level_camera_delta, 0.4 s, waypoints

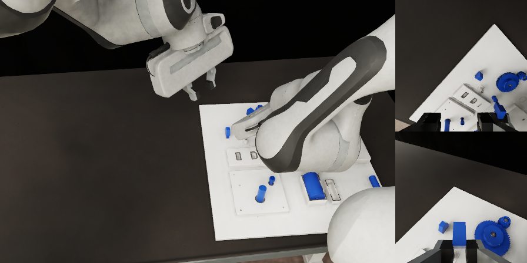R 146 612 603, -41 77 49, 78 1 62, 11. L 21 539 611, 30 92 -25, 70 -4 71, 33. Camera 708, 2 74 67, 100 -2 0

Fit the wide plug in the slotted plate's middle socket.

R455489475499485497489 L519521502494494500501
